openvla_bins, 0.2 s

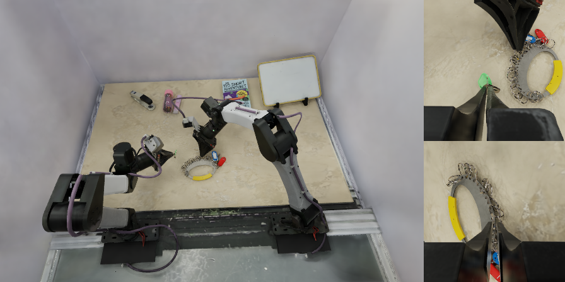R -45 51 953, -63 66 41, 3 -51 86, 6. L -167 52 900, 77 -38 51, 61 68 -41, 2. Camera 879, -1 -52 -86

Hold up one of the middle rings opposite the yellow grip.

128 128 128 128 128 128 20 128 128 128 128 128 128 0
